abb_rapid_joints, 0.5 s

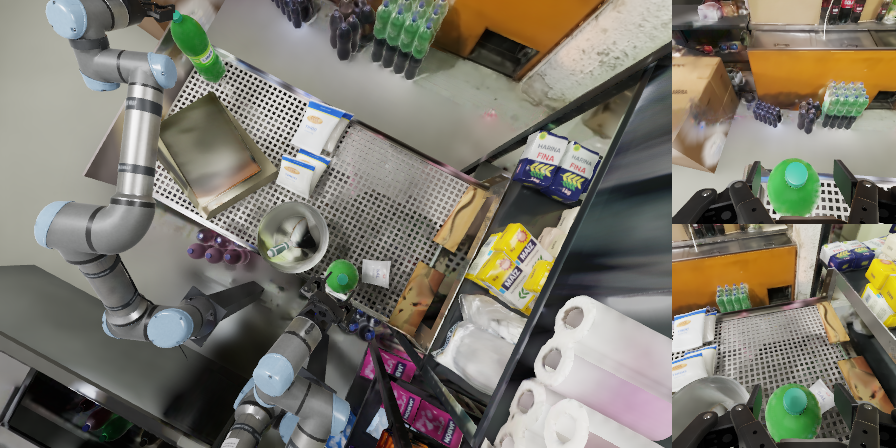R joints 99 -117 123 -141 -100 10, 433 -92 399, 71 -6 -70, -9 -100 -1, 74. L joints 119 -48 43 -129 -102 12, 772 770 409, 69 15 -71, 21 -98 0, 74. Camera 493 -39 1333, 6 5 -100, 58 -81 -1
T_ROB_R: MoveAbsJ [99.0,-117.0,123.4,-140.6,-99.7,9.9], vmax, fine, tool0;
T_ROB_R: g_MoveTo 73.9;
T_ROB_L: MoveAbsJ [119.1,-48.4,43.5,-128.5,-101.8,12.2], vmax, fine, tool0;
T_ROB_L: g_MoveTo 73.9;

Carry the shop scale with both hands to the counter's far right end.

T_ROB_R: MoveAbsJ [99.1,-117.6,121.4,-137.9,-99.7,10.1], vmax, fine, tool0;
T_ROB_R: g_MoveTo 74.3;
T_ROB_L: g_MoveTo 74.3;
